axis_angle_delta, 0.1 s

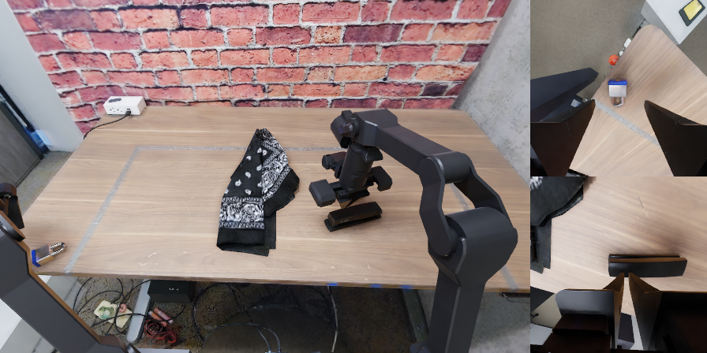R 375 -163 84, 1 0 -100, 32 -95 0, 7. L 263 592 94, -2 -3 -100, 82 57 -3, 69. Camera -54 18 633, 69 3 -72, 3 -100 -1

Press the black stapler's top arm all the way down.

right position: 0.0 0.0 -0.5; gripper: 0.0
left position: 0.0 0.0 0.0; gripper: 7.0
